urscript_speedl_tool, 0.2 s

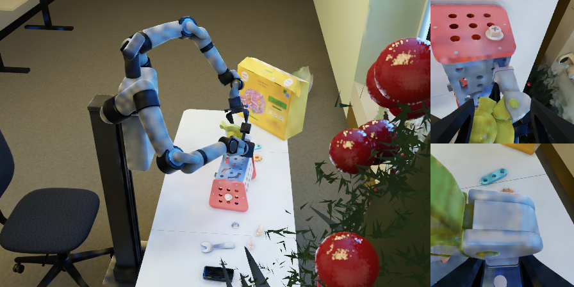R 134 1142 1626, 23 59 77, 96 1 -29, 32. L 114 1081 1715, 22 83 -51, 95 -30 -6, 55. Camera 1342, 0 56 83, 100 0 0

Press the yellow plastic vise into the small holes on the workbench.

speedl(in_tool([-0.007, 0.001, 0.010, 0.00, 0.00, 0.00]), a=5) # right
rq_move(255) # right
speedl(in_tool([0.000, 0.000, 0.000, 0.00, 0.00, 0.00]), a=5) # left
rq_move(97) # left
